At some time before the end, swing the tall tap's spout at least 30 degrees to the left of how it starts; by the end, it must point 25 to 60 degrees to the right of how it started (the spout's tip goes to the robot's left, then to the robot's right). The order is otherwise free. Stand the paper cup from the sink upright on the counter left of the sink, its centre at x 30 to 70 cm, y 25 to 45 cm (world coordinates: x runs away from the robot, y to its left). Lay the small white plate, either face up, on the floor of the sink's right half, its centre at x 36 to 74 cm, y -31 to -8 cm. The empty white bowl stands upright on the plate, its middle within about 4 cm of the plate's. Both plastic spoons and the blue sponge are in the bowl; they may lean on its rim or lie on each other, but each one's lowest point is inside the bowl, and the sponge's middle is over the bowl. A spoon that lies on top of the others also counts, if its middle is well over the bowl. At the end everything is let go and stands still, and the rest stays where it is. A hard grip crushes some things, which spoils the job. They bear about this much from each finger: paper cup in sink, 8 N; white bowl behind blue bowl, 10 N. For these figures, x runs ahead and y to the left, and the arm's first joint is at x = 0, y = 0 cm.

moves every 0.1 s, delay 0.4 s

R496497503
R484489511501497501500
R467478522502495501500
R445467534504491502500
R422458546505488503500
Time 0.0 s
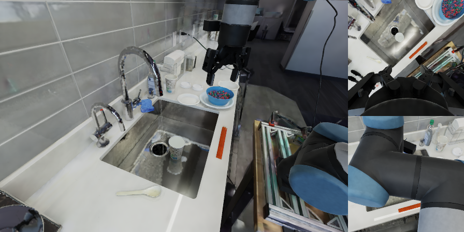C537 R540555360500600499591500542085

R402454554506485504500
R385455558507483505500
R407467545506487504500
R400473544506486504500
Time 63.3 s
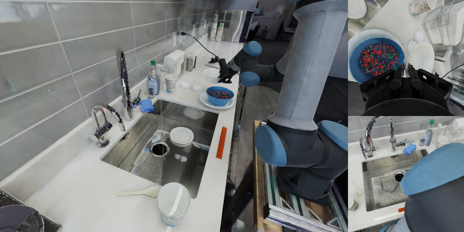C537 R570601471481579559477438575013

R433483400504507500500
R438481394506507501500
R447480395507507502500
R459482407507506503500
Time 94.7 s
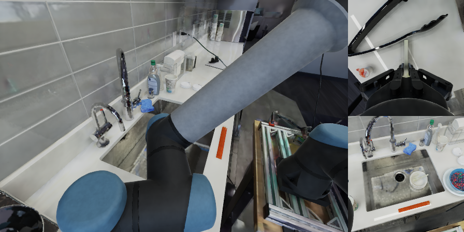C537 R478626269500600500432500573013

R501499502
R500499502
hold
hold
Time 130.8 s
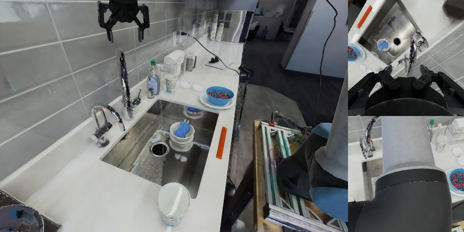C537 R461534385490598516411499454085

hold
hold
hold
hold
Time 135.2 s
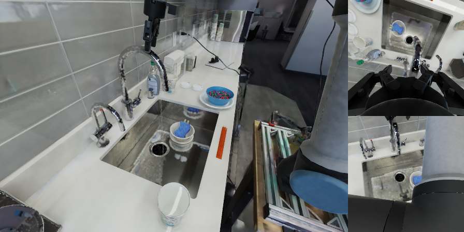C537 R478545411483599502491500400085

R500500522500484500500
R499500522500483500500
R498500524500482500500
R498500521500484500500
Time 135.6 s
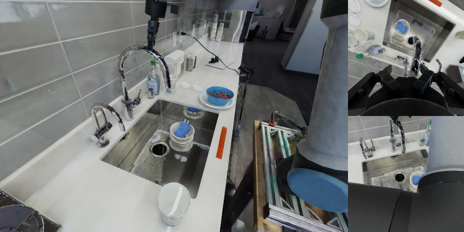C537 R478545415483599499504500400085

R497500521500483500500
R496500521500483500500
R496500522500483500500
R496500520500484500500
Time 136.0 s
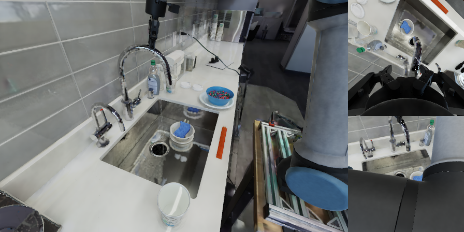C537 R477545420483599497520500402085

R498494515499489500500
R499488510499494500500
R501483505
R501479502500500500500
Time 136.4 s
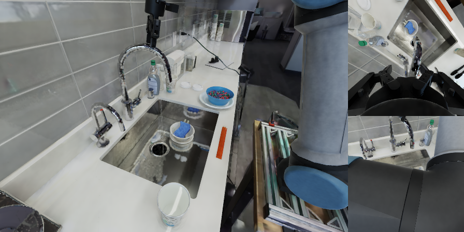C537 R476545425484599494534500406085

R502477500500502500500
R502476500
R502475499
R502481500
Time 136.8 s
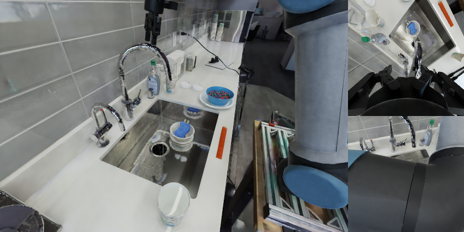C537 R476542427484599493539500408085

R501487500
R501493500
R501496501
R501498501
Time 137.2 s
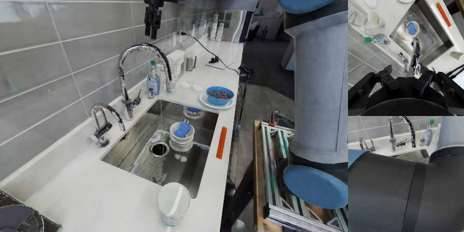C537 R476536427484599493538500408085

hold
hold
hold
hold
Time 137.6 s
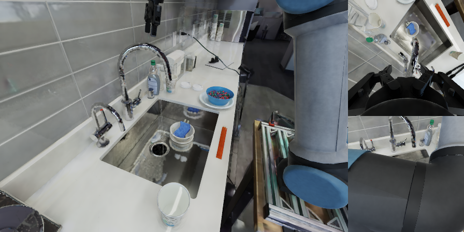C537 R476534426484599493538500407085

hold
hold
hold
hold
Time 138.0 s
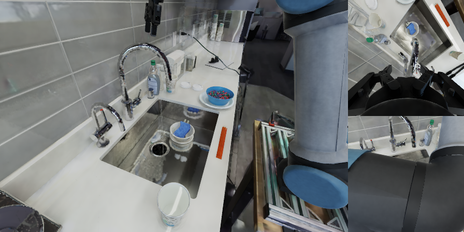C537 R476534427484599493538500407085

hold
hold
hold
hold
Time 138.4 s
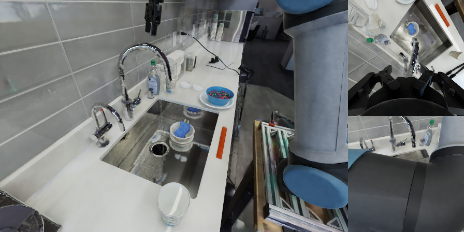C537 R476534427484599493537500407085

hold
hold
hold
hold
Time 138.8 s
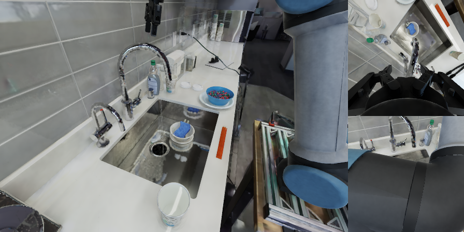C537 R476534427484599493537500407085

done
